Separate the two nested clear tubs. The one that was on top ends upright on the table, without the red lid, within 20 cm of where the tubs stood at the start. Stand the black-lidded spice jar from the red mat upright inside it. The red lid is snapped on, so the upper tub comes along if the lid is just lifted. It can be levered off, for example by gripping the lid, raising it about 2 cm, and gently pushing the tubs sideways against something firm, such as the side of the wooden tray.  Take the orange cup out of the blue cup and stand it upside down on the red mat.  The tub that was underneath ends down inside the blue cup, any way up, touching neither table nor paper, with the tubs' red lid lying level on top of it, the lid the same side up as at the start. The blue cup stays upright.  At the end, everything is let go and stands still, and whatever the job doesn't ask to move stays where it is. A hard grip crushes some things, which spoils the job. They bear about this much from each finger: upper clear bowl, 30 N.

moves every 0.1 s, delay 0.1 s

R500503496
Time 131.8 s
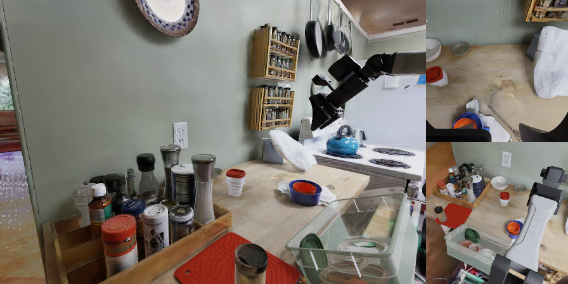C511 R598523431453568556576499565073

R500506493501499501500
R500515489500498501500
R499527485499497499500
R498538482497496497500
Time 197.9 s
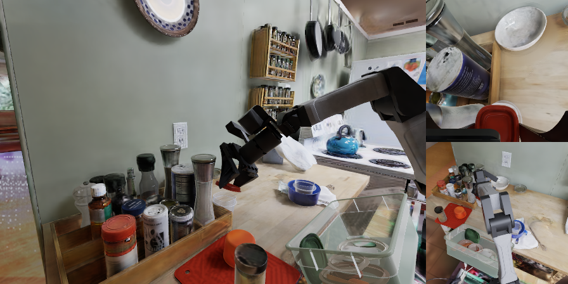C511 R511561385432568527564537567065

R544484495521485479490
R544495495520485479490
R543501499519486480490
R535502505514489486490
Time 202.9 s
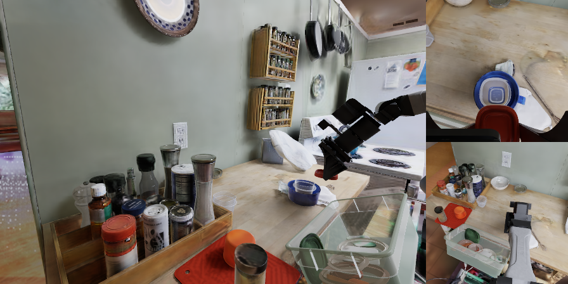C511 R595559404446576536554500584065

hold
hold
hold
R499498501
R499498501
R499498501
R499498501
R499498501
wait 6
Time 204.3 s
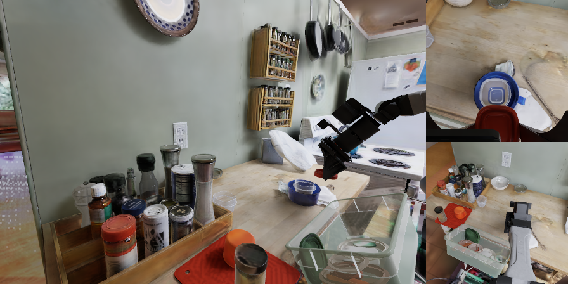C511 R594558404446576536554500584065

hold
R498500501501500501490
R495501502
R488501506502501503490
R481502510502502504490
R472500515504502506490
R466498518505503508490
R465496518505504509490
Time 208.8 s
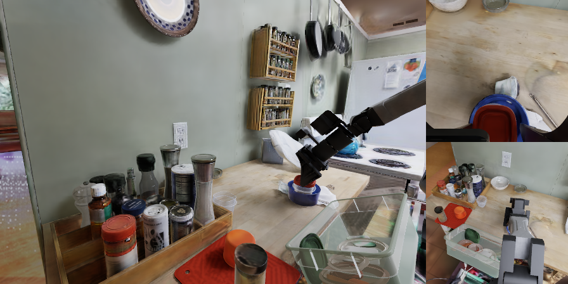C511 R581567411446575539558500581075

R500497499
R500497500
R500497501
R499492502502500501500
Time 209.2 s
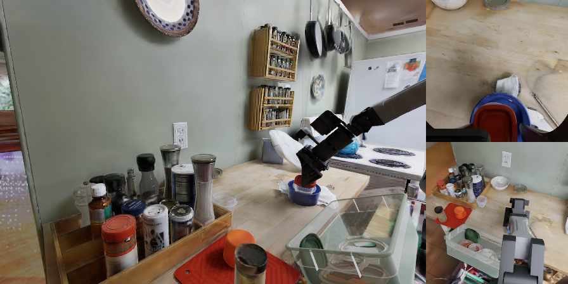C511 R582567410446576537558500582074

R497487502503500503500
R496480503504500506500
R495472505506501509500
R492464506508501512500
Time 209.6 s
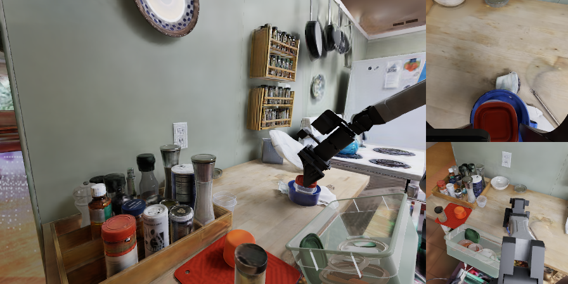C511 R583567409447576537558500582074

R491460506509500514500
R487462502508499513500
R484466498507498512500
R471470485506493510500
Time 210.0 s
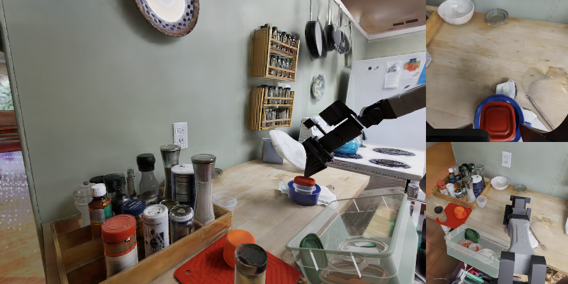C511 R583558410441570541557501582074

R459470475506490510500
R442472462504485509500
R432478456502483507500
R426486451501482504500
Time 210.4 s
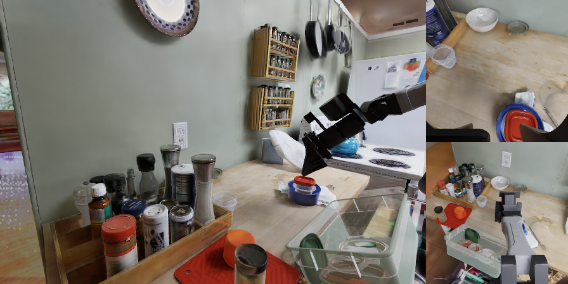C511 R572553399433567533544499590074

R425490448500482503500
R426489448500482504500
R427488448500482504500
R435488444499482504500
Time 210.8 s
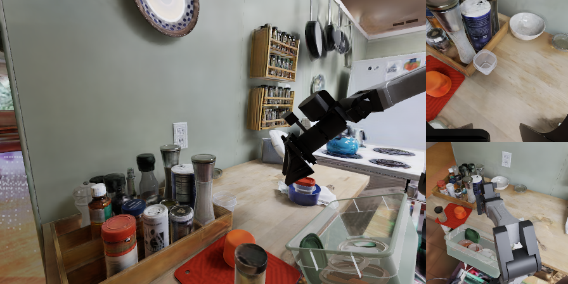C511 R550553381430569517523499597074

R442489438499480502500
R456490429499478501500
R465491421500477500500
R476494414500477500500
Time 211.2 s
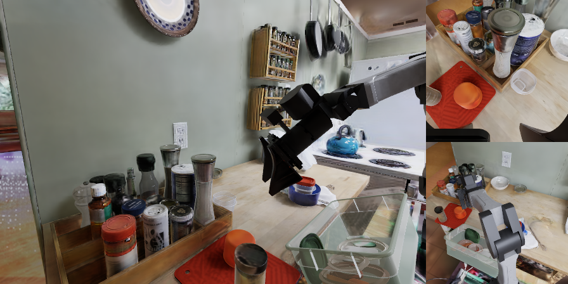C511 R535551364428570505506499600074

R482498410500477499500
R486501418500479499500
R487504429500481499500
R489503451499487500500
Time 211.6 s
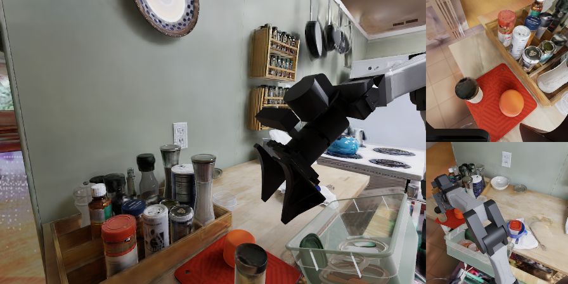C511 R529550336432572488481499598074

R489502465499490501500
R490499482499495502500
R489497490499497503500
R490496494499498504500
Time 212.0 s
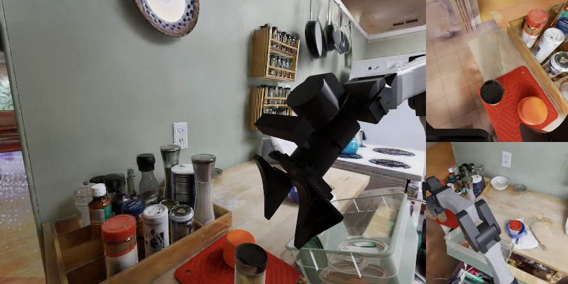C511 R529552323437575480469499595074

R489496495499499504500
R489496495498499505500
R489496494498499505500
R489496495498499505500
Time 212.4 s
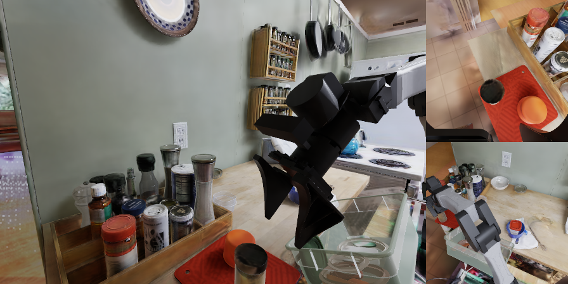C511 R529552323437575480469499595074

R490496495498499504500
R492497496499499503500
R495496497
R497497498
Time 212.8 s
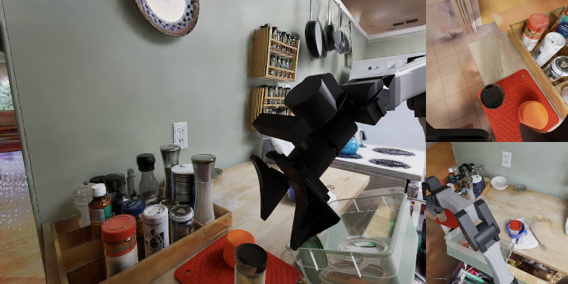C511 R527552322435573479468499595074

R499498499
hold
hold
hold
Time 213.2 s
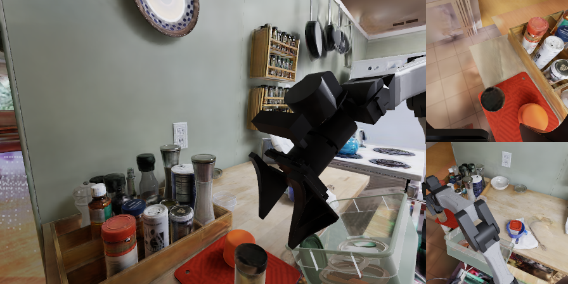C511 R525551322434572478468499595074

R499503498
R497505497
R491511493
R487516491
R482521489
R481524488
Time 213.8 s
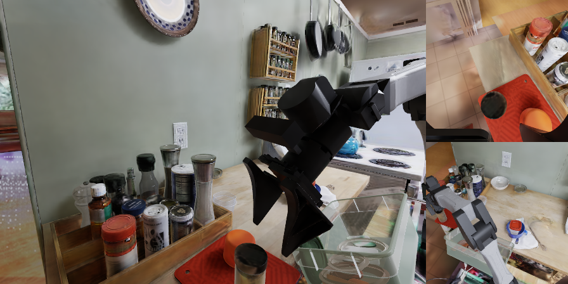C511 R522554320434572478467499594074

R482523490499500500500
R484521491
R487516494
R489512495
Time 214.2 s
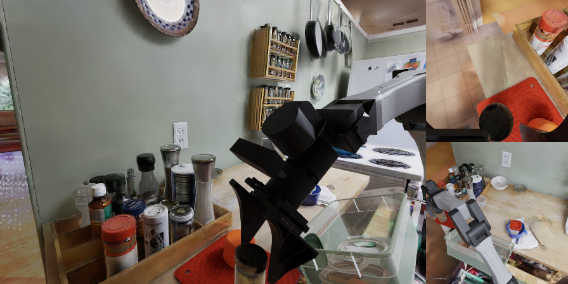C511 R517562317436573478467499594074

R492507496
R494505497
R496502498
R498501499
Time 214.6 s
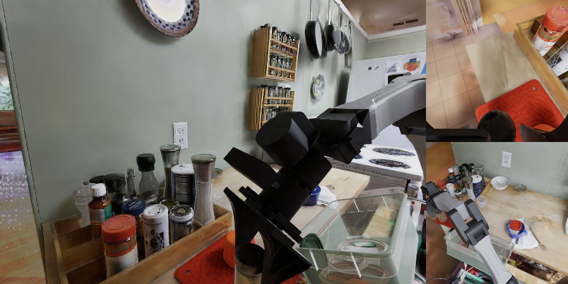C511 R515565316435573478466499594074

hold
hold
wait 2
R500502500500501500493
R500502500500500499493
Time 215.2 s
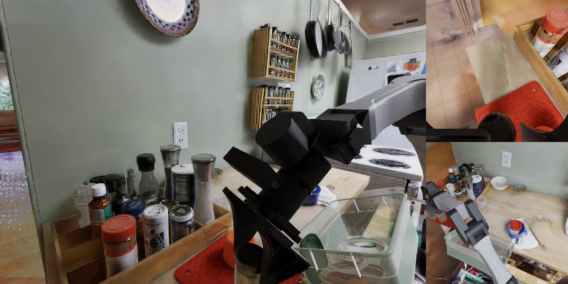C511 R514565316434572477466499594072

R500502500500500499487
R501502500500500499487
R501501500500501499487
R501501500500501499493
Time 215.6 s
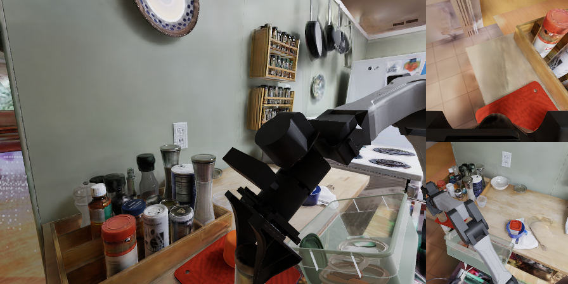C511 R514565316434572477466499594049

R501501501500501499493
R501501500500500499494
R501501501500500500494
R501501501500500500494
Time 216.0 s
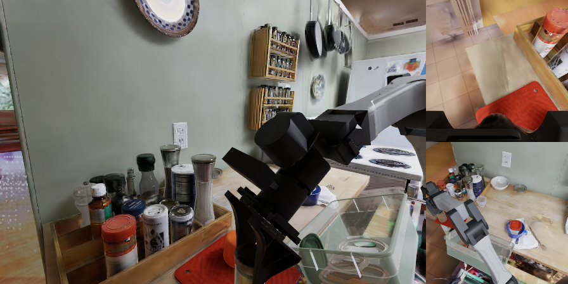C511 R514565316434572477467499594048

R501501500500500500505
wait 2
R501495500
R501490500500500502500
R501480501499500504500
R501470500498500505500
R501454500497500508500
R502438500496500511500
R503425508495501514500
R504415515495501516500
R508424529496502514500
R511437541497503511500
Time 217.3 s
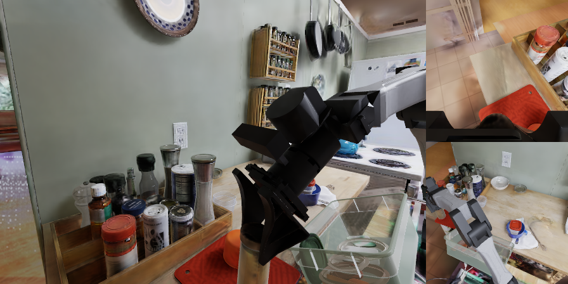C511 R516553317430567476467500594048

R515460561499505506500
R518477573501507503500
R520487577502507501500
R521488575502505501500
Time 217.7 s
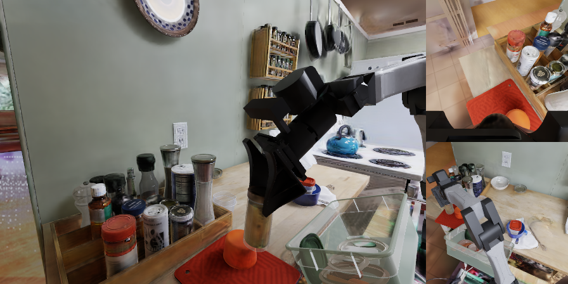C511 R521547335429567481474501597048

R519484570501504501500
R518481568501503501500
R510478566501502502500
R504479565502502502500
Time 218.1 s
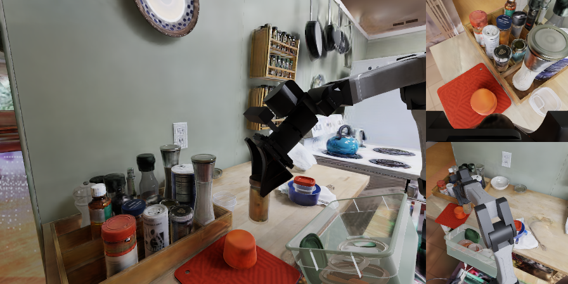C511 R527550359431572488484501599048

R495481557502501501500
R486481548502500502500
R480484533501499503500
R485491521501498502500
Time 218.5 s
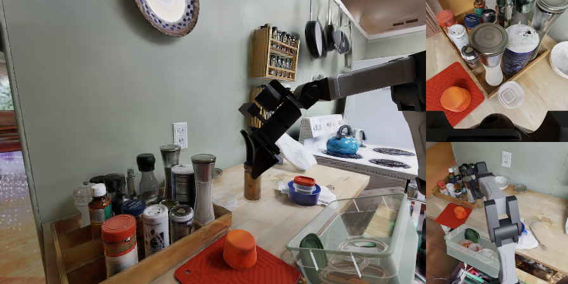C511 R525547379432573493490501600048

R494495510
R498492504501497501500
R498488503501497503500
R496485503501498504500
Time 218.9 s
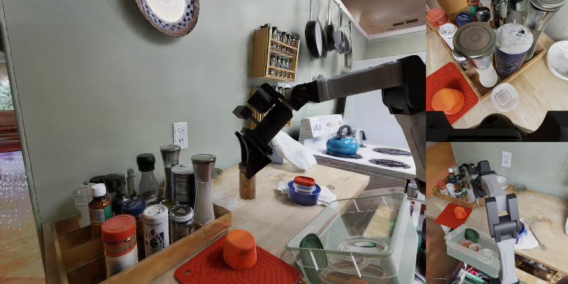C511 R524550382434575492490501599048

R495484504501498505500
R495484504501498505500
R496486504501499504500
R497489504501500503500
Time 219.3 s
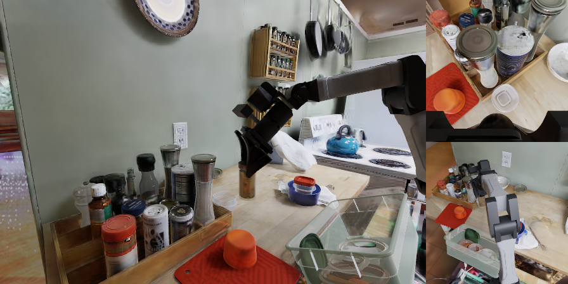C511 R524548382433574491488501599048

R499492502
R500495501
R500497500
R500497500
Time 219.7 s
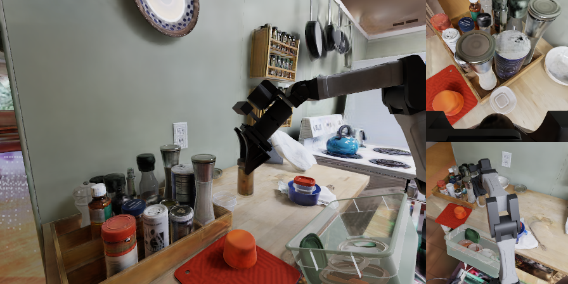C511 R523547382432573491488500599048

R500497500
R500497500
R501497500
R500497500
R500497500
R500497500
R500497500
R500497500
R500497500
R500497500
R500497500
R500498500
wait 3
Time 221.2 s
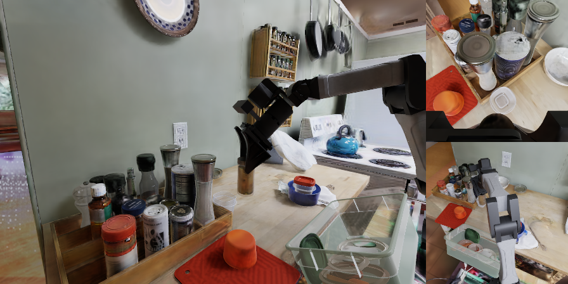C511 R523546382432573492488500599048

hold
R497500501501500501500
R494500501501500502500
R484499503501500505500
R476499505502500508500
R468498506502500510500
R463501507502499510500
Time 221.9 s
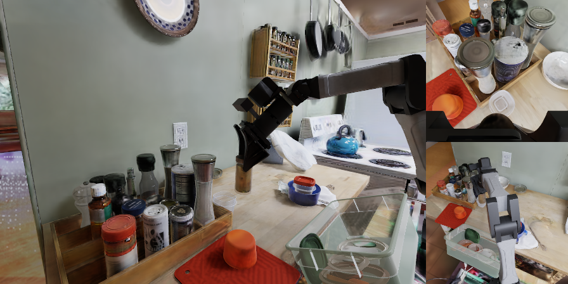C511 R521544383429570492488499599047

R466508506502499507500
R472516505501499504500
R483521504
R489522502
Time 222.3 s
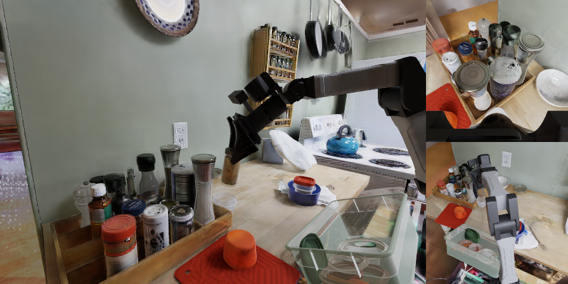C511 R513540384422562493488496599047

R491519502
R491518502
R491518502
R492518502
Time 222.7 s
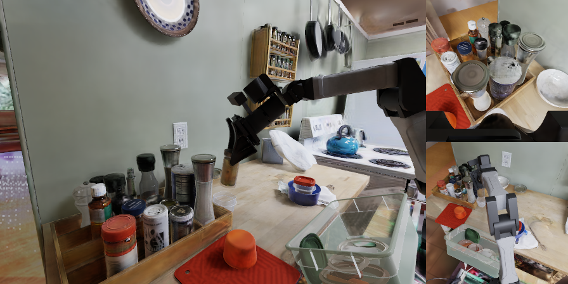C511 R513541384422562493488496599047

R493517502
R497512501
R499504500
R499497500
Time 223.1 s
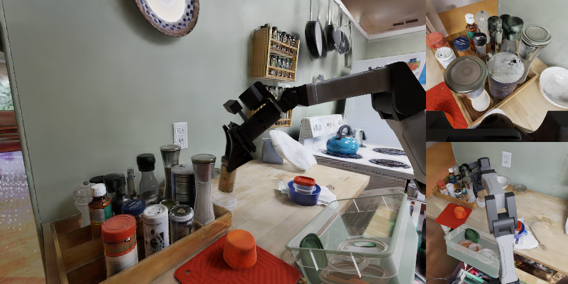C511 R511546385424564493488496599047

R499496500
R500496500
R500497500
R500497500
R500497500
R501497500
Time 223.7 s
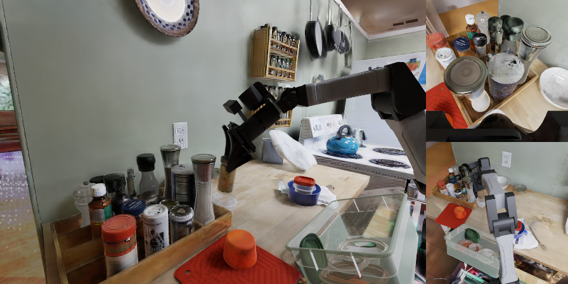C511 R510546385423563493487496599047

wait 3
R501502500
R501503500
R501509500500501498500
R501515500499501497500
R501521500499501496500
R500528501499501494500
R501534503499501493500
R501540505498501492500
R502540508498502492500
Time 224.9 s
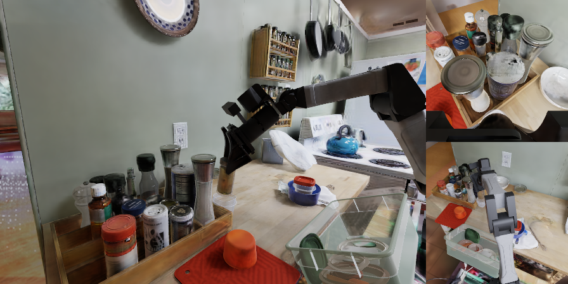C511 R510548385424565493487497599047

R503538510498503492500
R504536509499502492500
R504535507499502493500
R503533504499501493500
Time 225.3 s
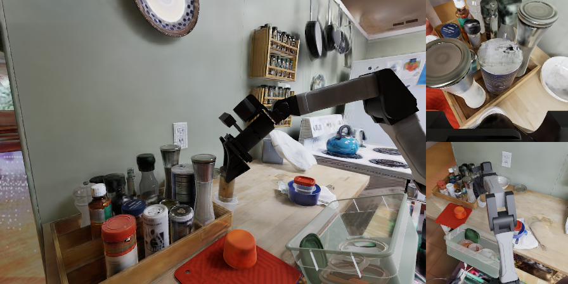C511 R510555388427568493489498599047

R503532502499501493500
R503528501499501494500
R503525501499501495500
R503519501499501496500
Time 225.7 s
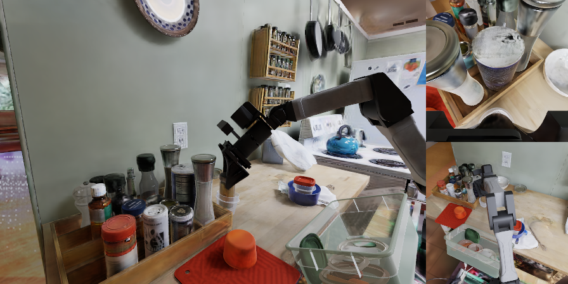C511 R510561389430571493490499599047

R503516501499501496500
R503516500499501496500
R503516500499501496500
R503516500499501496500
R503516500499501496500
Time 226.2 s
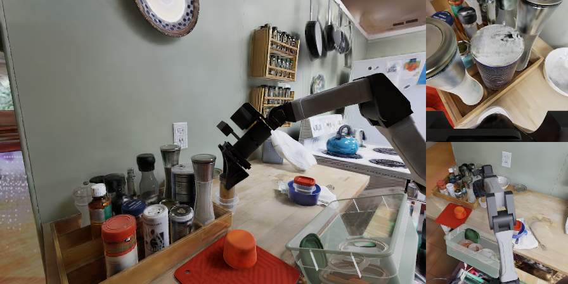C511 R510561389430571493490499599047

R503515500500500497500
R503510500
R503508500
R503508500
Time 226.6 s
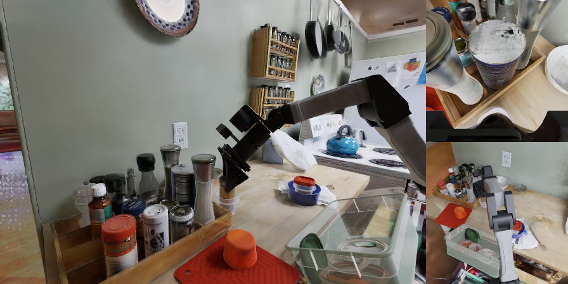C511 R510563389431572493490500599047

R503508500
R503507500
R503507499
R503507500
R503507500
R503507499
R504507499
R504506499
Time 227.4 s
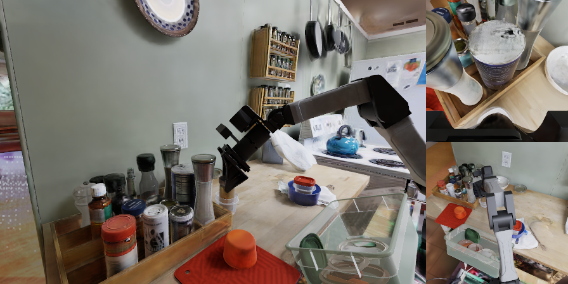C511 R510563389430571493490500599047

R504506499
R505506499499500497500
R505506499499500497500
R504503499499500497500
R504499499499500497500
R504499499
R504499499
R504500499499501497528
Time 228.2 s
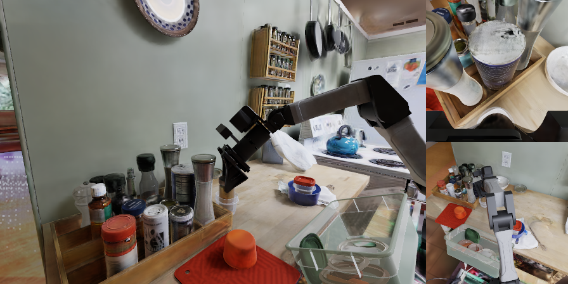C511 R510563389430571493490500599047

R504500499499501497528
R504499499500500498520
R501492499
R497486500
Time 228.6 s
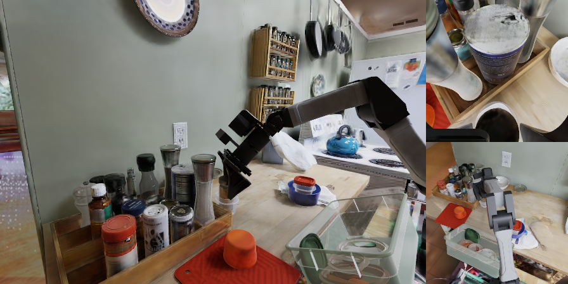C511 R512567389434575493490501600075

R496485500500500503500
R495480500501500504500
R495475500501500506500
R494468501501500507500
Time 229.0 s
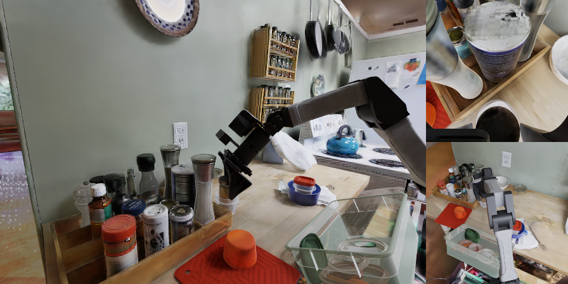C511 R513567389434575493490501600075

R495463500502500509500
R495451500502500511500
R495441500503500513500
R499436500503500514500
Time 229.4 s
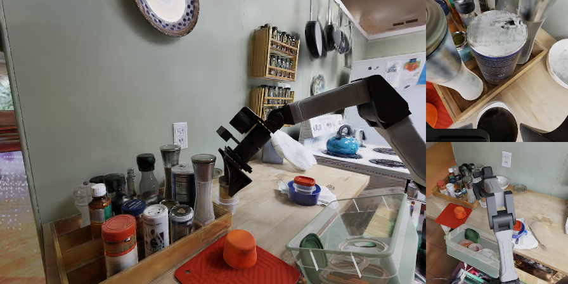C511 R512563389432573493490500600075

R503436500503500514500
R509444500502500513500
R515455501502500511500
R516469502502500508500
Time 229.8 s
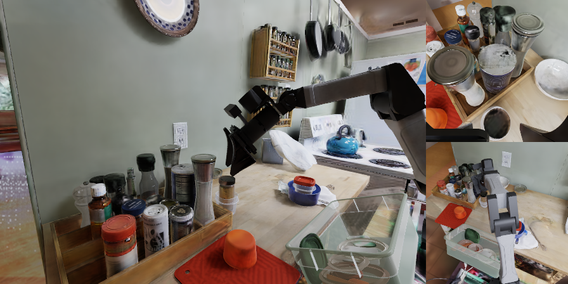C511 R514547389425566495491497600075

R514478503501500507500
R510483504501499506500
R507486503501499506500
R502485502501499506500
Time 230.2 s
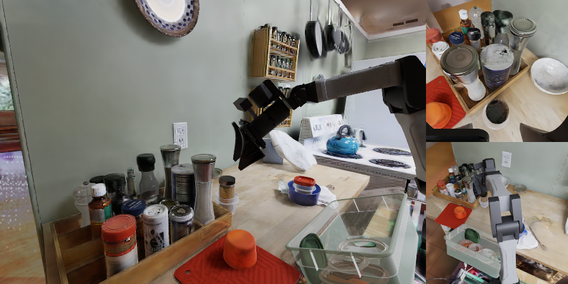C511 R519544389424565496492496600075

R499484501501499506500
R498482500501498507500
R498482500501498507500
R498482500501498506500
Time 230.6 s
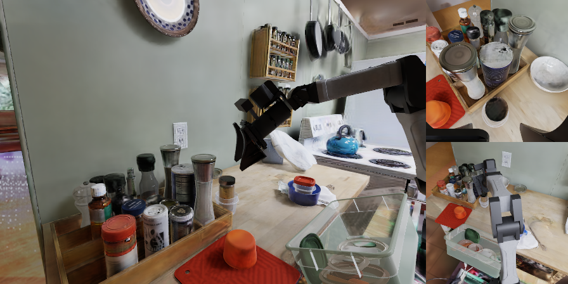C511 R520545390424565496492496600075

R498484500501499506500
R497488501501499504500
R498495501
hold
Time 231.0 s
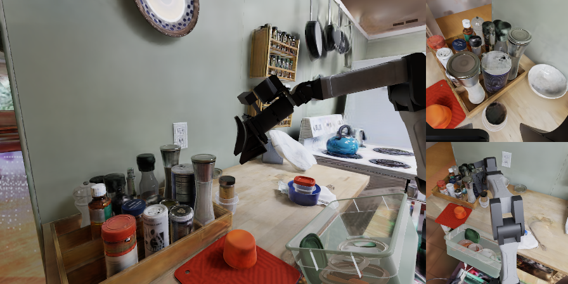C511 R519540390420560496491495599075

R501504500
R500504500
R500504500
R500504500
R500504500
R500504500
R500504500
R500503500
R500503500
R500503500
R500503500
R500503500
R500503500
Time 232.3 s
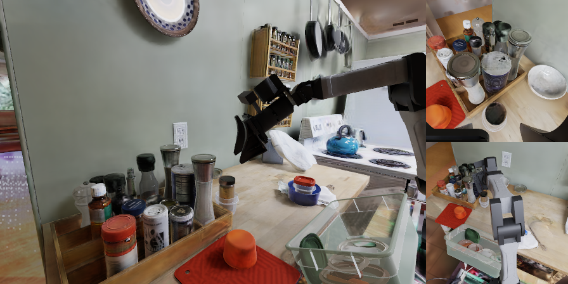C511 R519540390420560496490494599075

R499502500
hold
hold
hold
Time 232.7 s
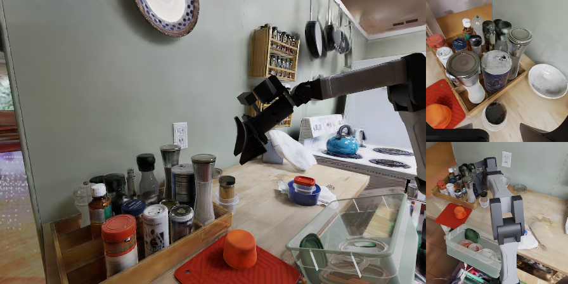C511 R519541390421561496490495599075

hold
hold
hold
hold
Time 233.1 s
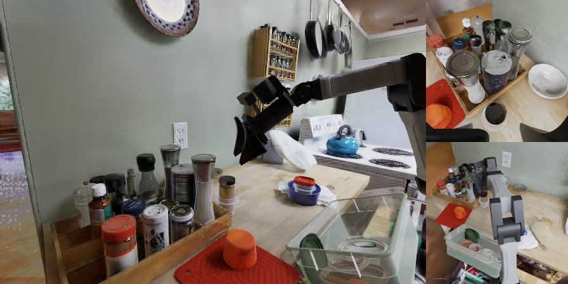C511 R519540390421561496490495599075

hold
hold
hold
hold
